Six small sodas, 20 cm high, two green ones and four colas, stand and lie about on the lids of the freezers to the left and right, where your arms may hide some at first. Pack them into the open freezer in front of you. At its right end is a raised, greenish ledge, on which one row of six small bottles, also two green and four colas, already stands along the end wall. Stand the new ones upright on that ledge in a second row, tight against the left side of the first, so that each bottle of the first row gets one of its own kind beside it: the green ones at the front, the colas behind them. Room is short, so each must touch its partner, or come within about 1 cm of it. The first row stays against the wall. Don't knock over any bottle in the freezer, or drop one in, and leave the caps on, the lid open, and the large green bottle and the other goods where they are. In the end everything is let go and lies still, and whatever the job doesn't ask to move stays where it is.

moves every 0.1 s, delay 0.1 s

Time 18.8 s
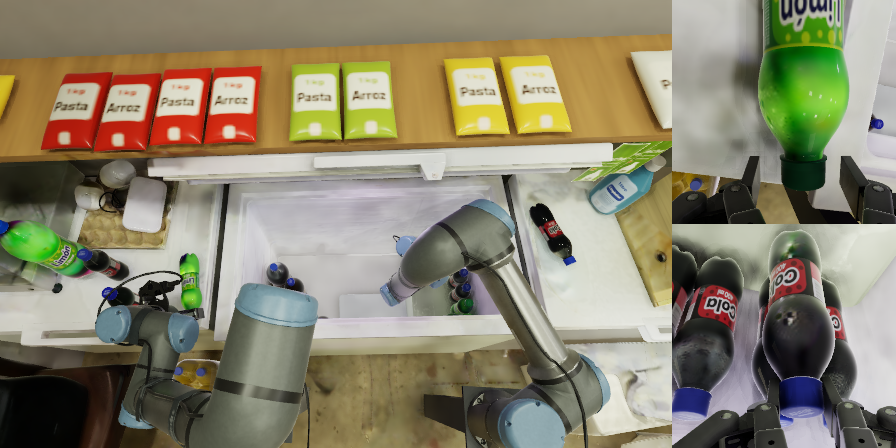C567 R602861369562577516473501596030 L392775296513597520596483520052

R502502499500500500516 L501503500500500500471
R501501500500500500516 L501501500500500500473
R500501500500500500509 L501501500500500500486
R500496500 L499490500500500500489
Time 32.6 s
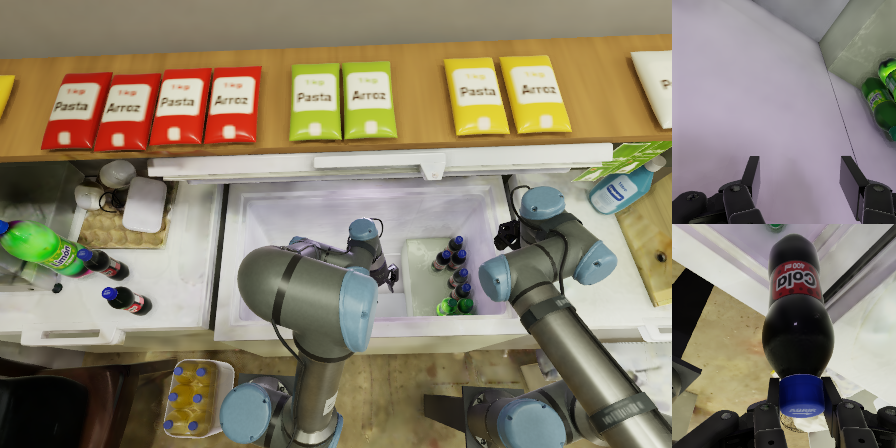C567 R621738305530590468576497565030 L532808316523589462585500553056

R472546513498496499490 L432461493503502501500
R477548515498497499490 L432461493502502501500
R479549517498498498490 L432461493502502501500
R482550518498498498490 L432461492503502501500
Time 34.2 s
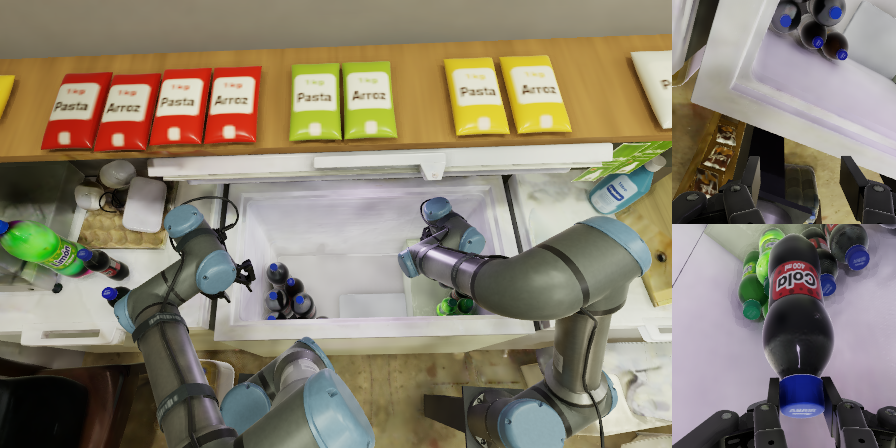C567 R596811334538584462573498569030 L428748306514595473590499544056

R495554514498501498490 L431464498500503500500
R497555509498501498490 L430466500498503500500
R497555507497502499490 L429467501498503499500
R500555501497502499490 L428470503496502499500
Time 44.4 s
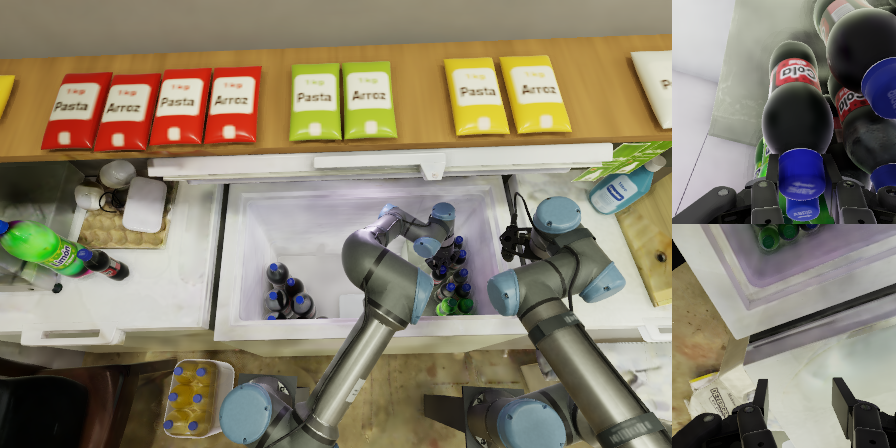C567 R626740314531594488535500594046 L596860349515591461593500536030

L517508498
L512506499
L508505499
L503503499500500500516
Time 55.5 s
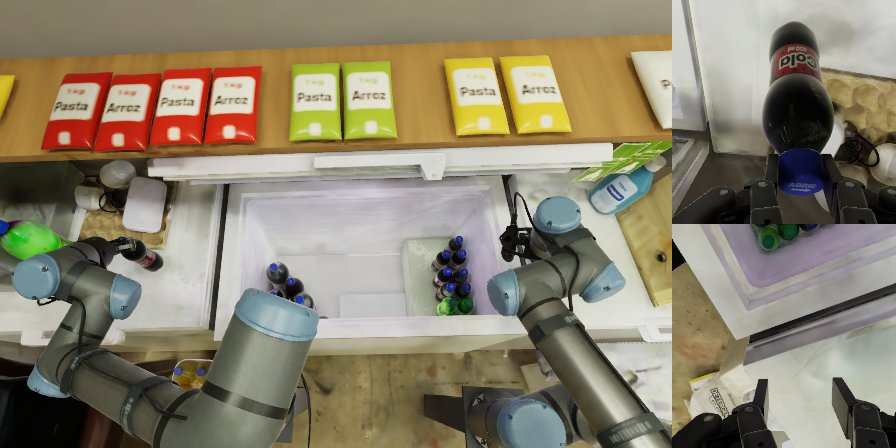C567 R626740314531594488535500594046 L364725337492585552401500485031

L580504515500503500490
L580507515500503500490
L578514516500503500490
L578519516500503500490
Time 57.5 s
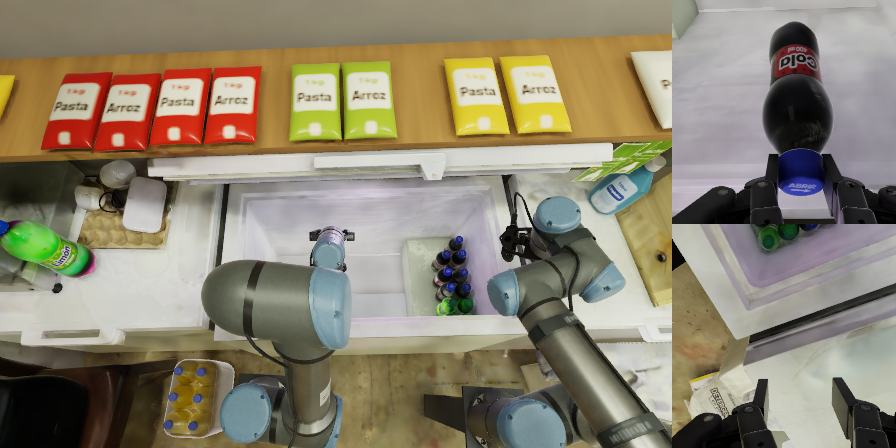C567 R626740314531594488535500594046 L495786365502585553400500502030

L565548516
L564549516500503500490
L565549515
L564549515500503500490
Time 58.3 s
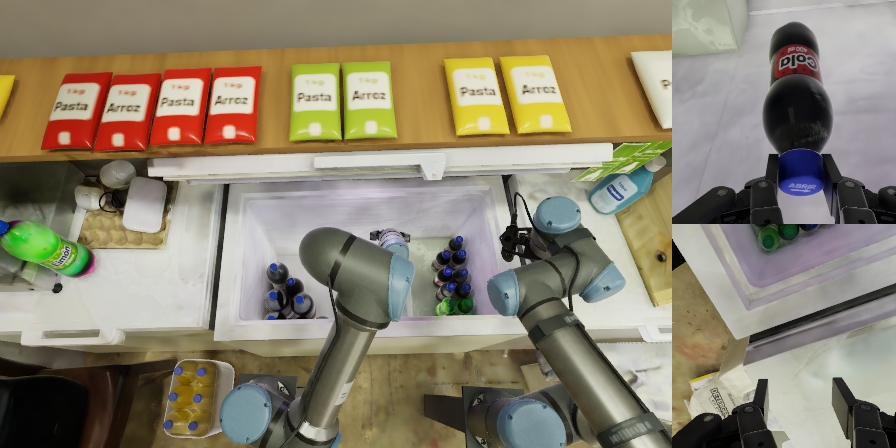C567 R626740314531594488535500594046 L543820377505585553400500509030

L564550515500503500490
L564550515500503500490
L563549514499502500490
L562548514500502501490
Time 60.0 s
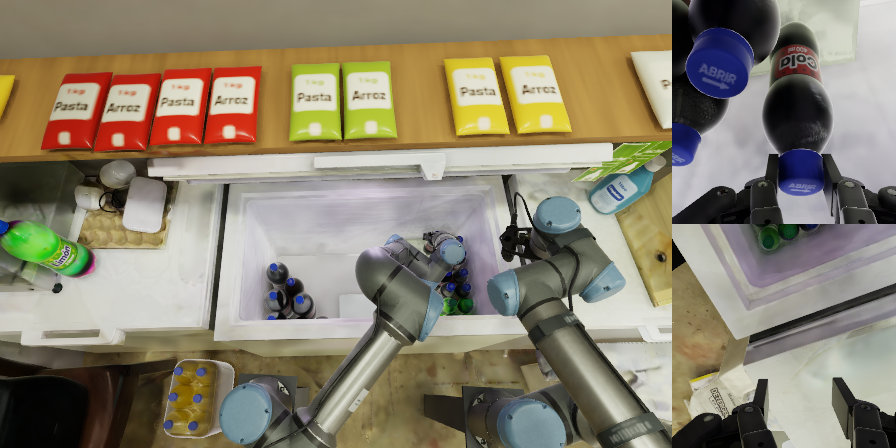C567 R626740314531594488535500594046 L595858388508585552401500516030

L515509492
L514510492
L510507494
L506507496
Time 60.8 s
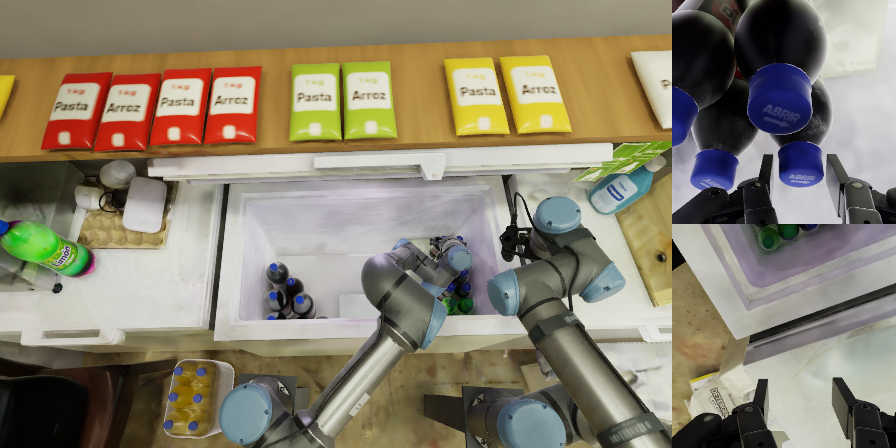C567 R626740314531594488535500594046 L601862385509584553401500516042

L499497498
L499492498
L499478498
L500469498
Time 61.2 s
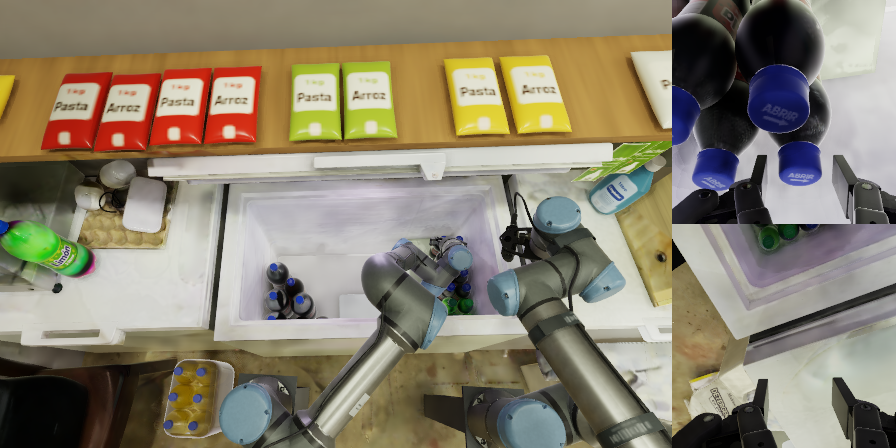C567 R626740314531594488535500594046 L601860384509585552401500516046

L500468496
L500473497
L500485498
L500493499
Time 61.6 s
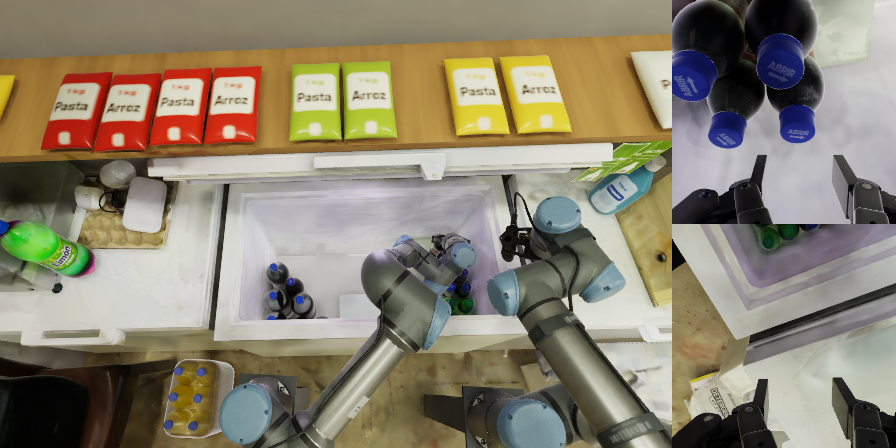C567 R626740314531594488535500594046 L601850383509585552401500516046

hold
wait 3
L495487493499503500500
L490476486498505500500
L484457475496508500500
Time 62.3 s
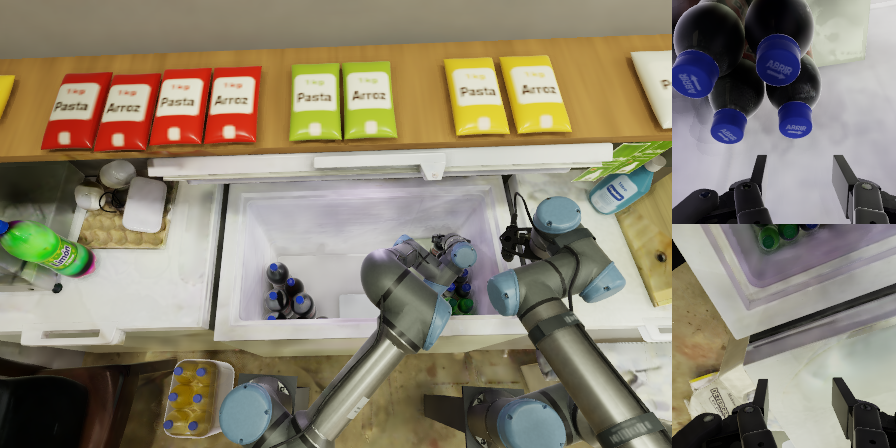C567 R626740314531594488535500594046 L599847381509585551402500517046

L480448469495509501500
L477437463494511502500
L476434462494512502500
L476432460494512502500
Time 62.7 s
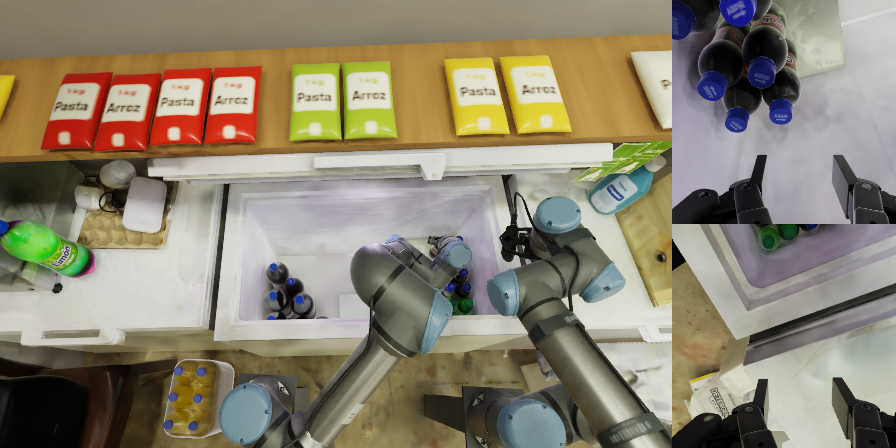C567 R626740314531594488535500594046 L592828369514589544404500529046

L475432459494512502500
L475433459494512503500
L475433459494512503500
L476434460494512503500
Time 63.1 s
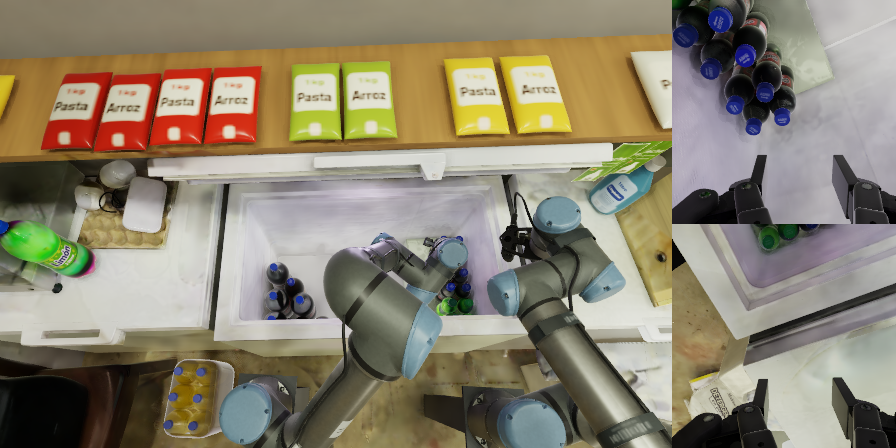C567 R626740314531594488535500594046 L583803354517592535410500544046

L476434460494512503500
L479441465495511503500
L481448469496510503500
L486461477497507502500
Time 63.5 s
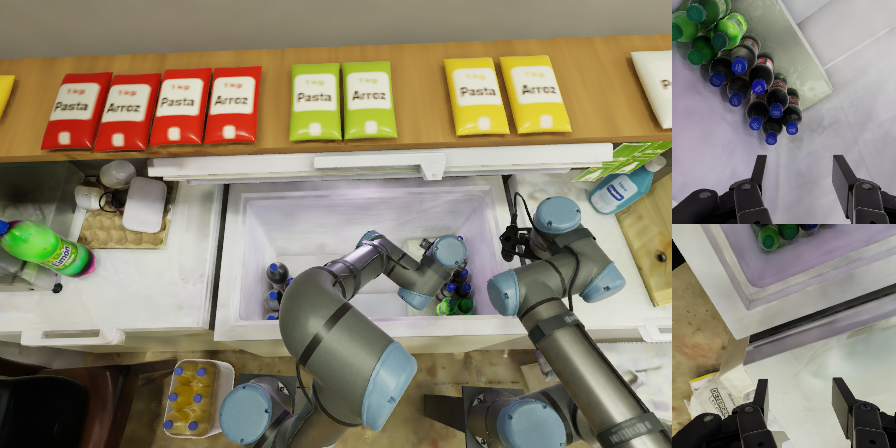C567 R626740314531594488535500594046 L574780340517595525417500556046

L488469481498505502500
L494485490499503501500
L497494496
hold
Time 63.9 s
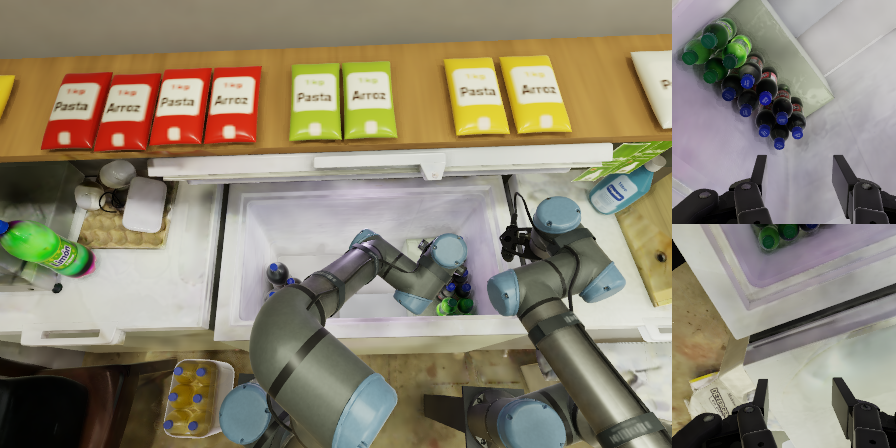C567 R626740314531594488535500594046 L571770334517596522421500561046

hold
hold
hold
hold
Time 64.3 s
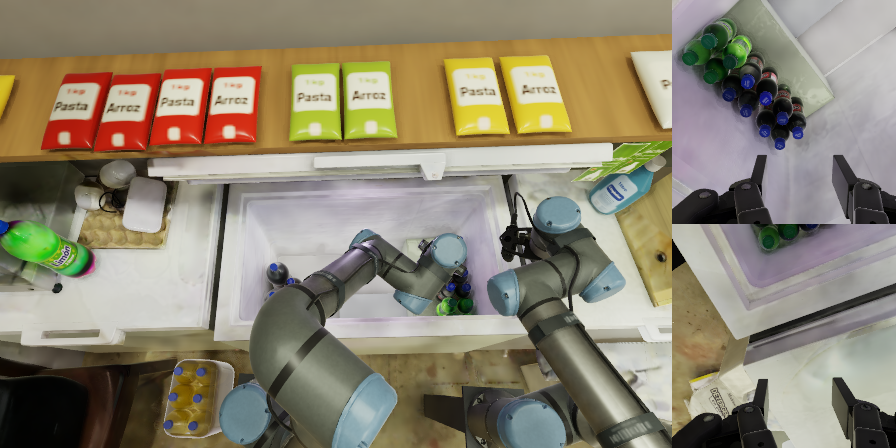C567 R626740314531594488535500594046 L571770334517596522421500562046

hold
hold
hold
hold
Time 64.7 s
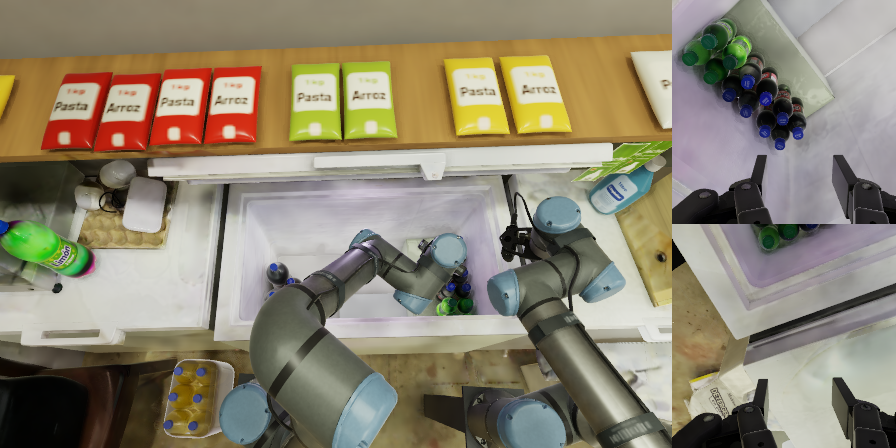C567 R626740314531594488535500594046 L571770334517596522421500562046

hold
hold
hold
hold
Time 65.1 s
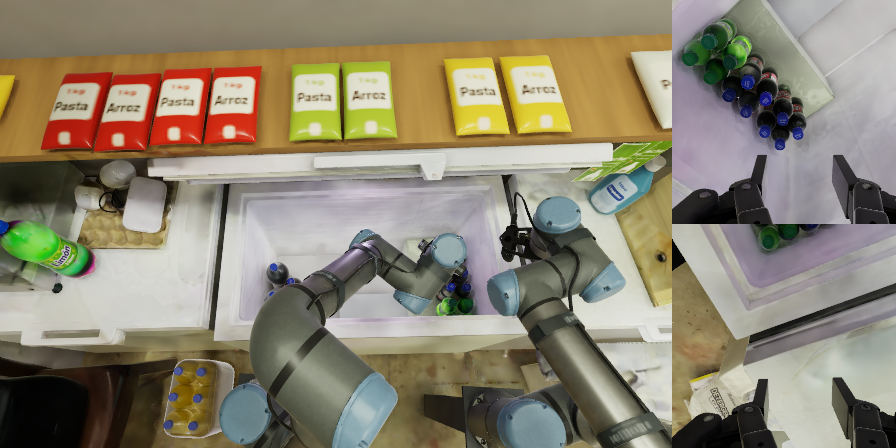C567 R626740314531594488535500594046 L571770334517596522421500562046

done
